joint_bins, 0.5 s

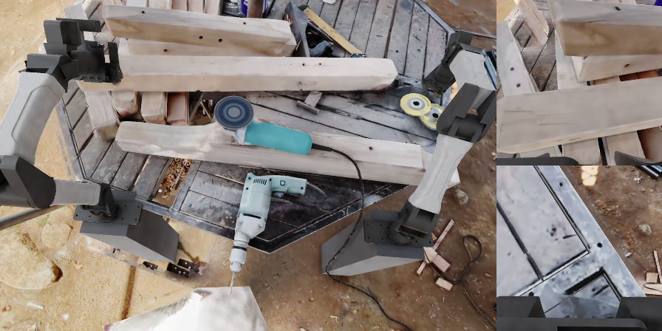R joints -16 142 125 -49 14 28, 517 -607 14, 31 -35 -89, -73 -68 1, 26. L joints 0 73 71 -41 -1 0, 339 442 214, 74 2 -67, 1 -100 -1, 74. Camera -214 6 901, 41 2 -91, 7 -100 1

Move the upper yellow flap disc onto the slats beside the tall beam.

136 95 69 154 132 134 90 128 128 128 128 128 128 255
